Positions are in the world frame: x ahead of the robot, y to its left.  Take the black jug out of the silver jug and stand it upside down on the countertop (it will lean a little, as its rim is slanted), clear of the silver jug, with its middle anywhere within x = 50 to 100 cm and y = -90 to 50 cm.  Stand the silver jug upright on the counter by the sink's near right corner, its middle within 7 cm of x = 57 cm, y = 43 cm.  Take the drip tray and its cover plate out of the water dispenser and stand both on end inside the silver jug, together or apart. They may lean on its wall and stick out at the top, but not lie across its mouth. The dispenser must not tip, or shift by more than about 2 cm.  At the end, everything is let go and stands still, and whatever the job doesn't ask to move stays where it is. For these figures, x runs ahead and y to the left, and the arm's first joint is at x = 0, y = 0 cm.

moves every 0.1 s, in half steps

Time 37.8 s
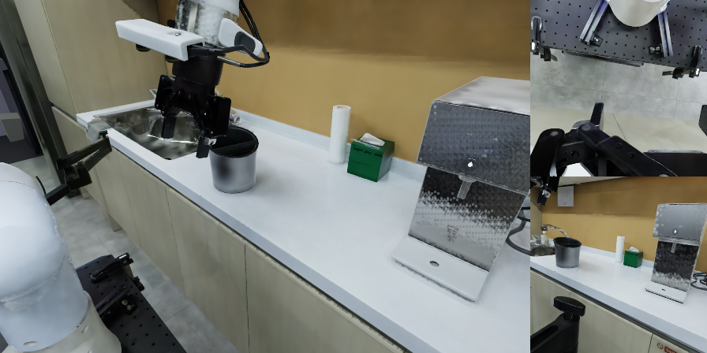C528 R467550368475596487422488562088e391483305

R506504530506496500500
R514510558510492498500
R518512584516488498500
R519514598518484500500
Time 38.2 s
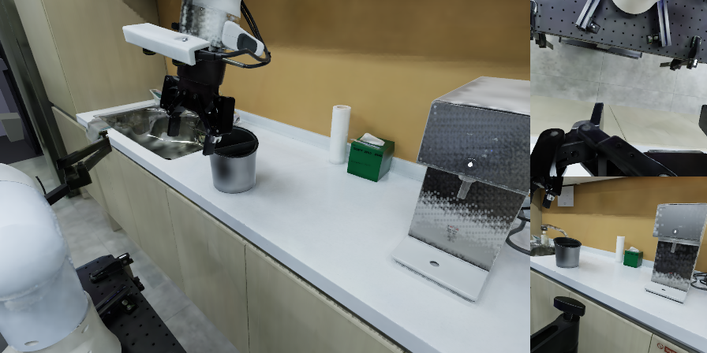C528 R468552375477597491420486559088e393482306

R521514602518484500500
R525510602518484500500
R527508604518484500500
R527506604518482500500
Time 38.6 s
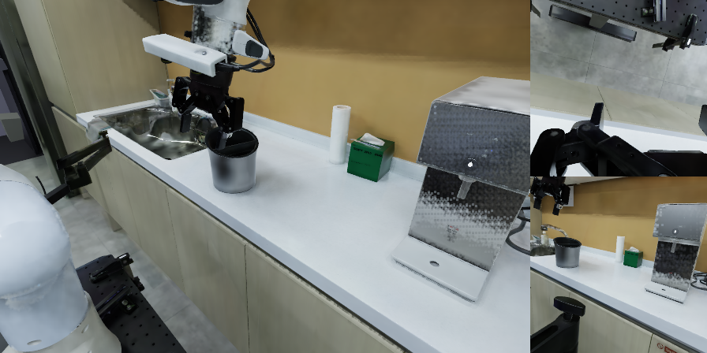C528 R471555389478598498416482551088e399479309

R527504604518482500500
R527504606518482500500
R527504606520484500500
R527506606520484500500
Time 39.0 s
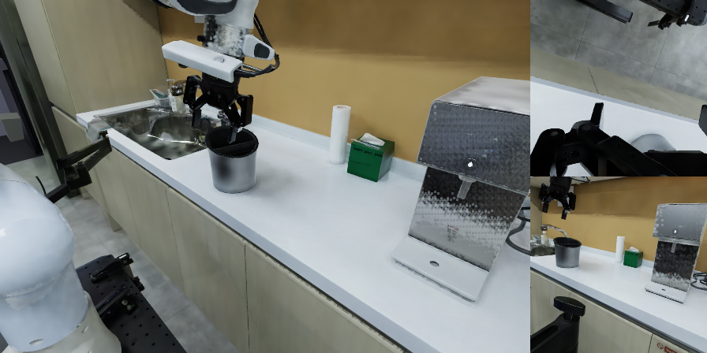C528 R474557403479598505412479543088e406477315

R527506606520484500500
R527506606518482500500
R527506606518482500500
R527506608518482500500
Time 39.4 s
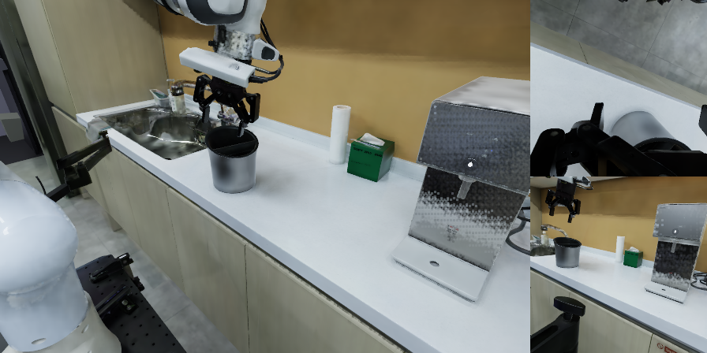C528 R477559417479597511409477534088e412475322

R529508608520482500500
R529508608520484500500
R529508608520484500500
R529506608520484500500
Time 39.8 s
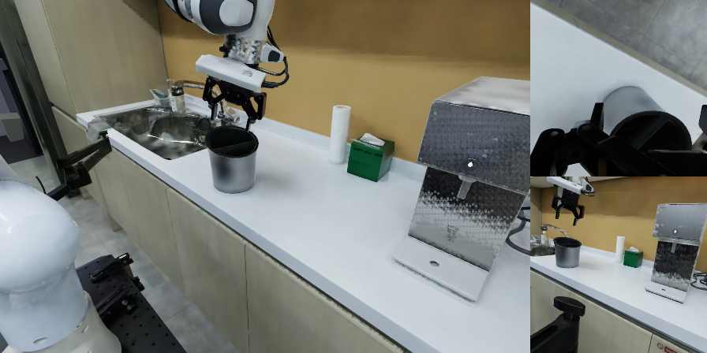C528 R480561432479596519407475525088e418475331

R529506608520482498500
R529506608520482498500
R529506610520482498500
R529506610520482498500
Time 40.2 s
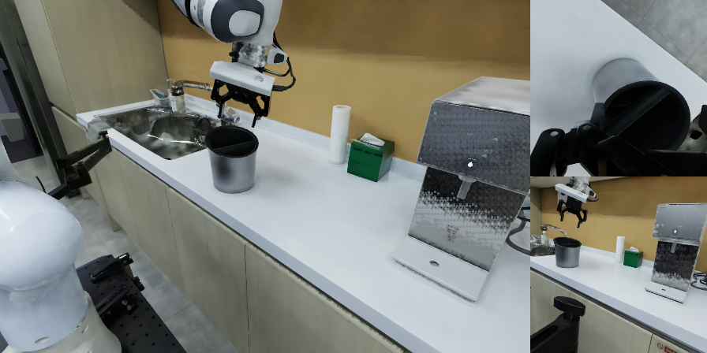C528 R483563446478594525405474515088e423476339

R531508610520484498500
R531508610520484498500
R529506606520484498500
R524502582516486500500
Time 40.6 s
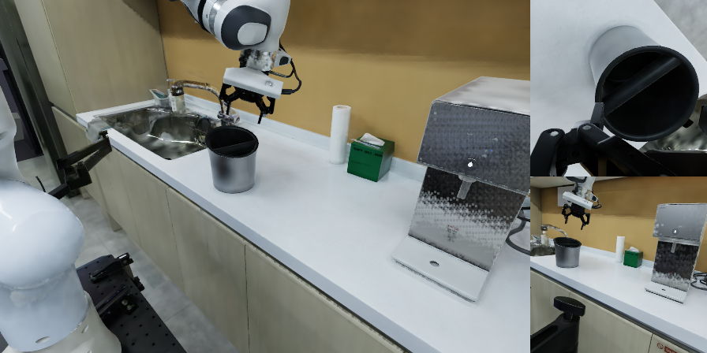C528 R486566459477592532404474506088e428478348

R522500574514488500500
R520498566512490500500
R518496562512490498500
R516496556512492498500
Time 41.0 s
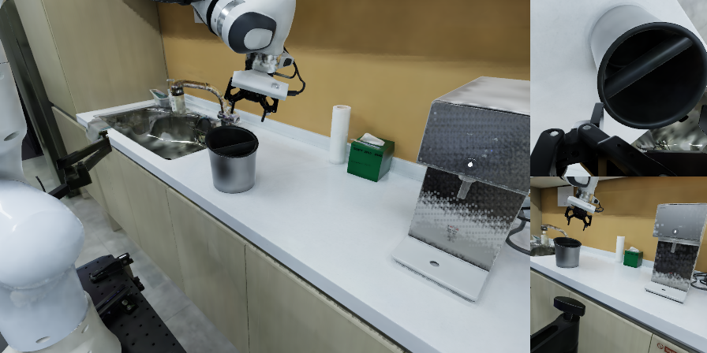C528 R488567467476591534404474501088e431480354

R514496548510492498500
R512496542510494500500
R512494538510494500500
R510494536510494500500
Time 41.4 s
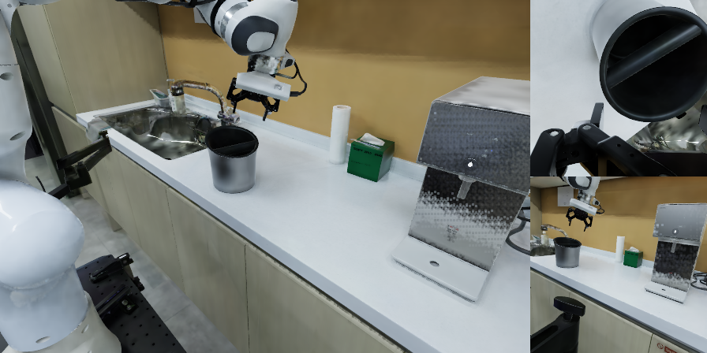C528 R489568471475590536404474498088e433481357

R510494536508494498500
R510494534508496498500
R508494530508496500500
R508492524506498500500
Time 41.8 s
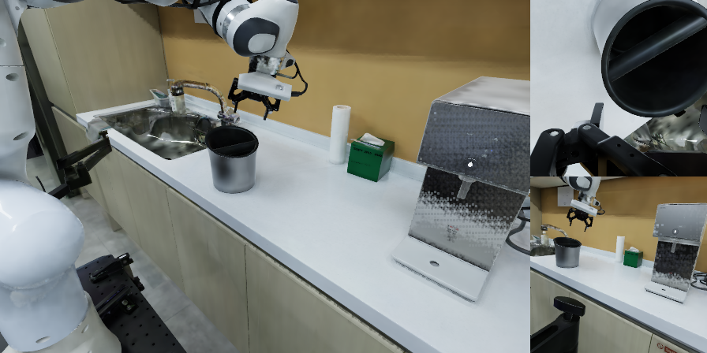C528 R490568474475589537403474496088e434482359

R506492518506498500500
R506490516506498500500
R504490514506498500500
R504490514506498500500
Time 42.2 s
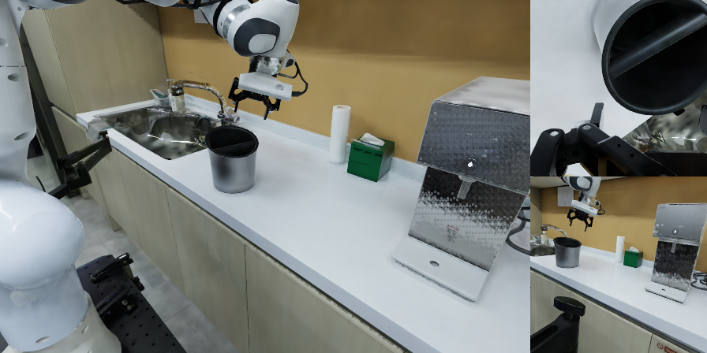C528 R490568475475589538403474496088e434482359

R506494512
R504496508
R504500504
hold
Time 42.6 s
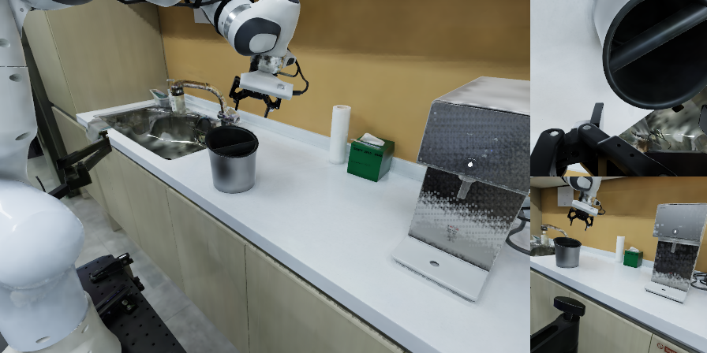C528 R490567476474588539403474495088e434482360

hold
hold
hold
hold
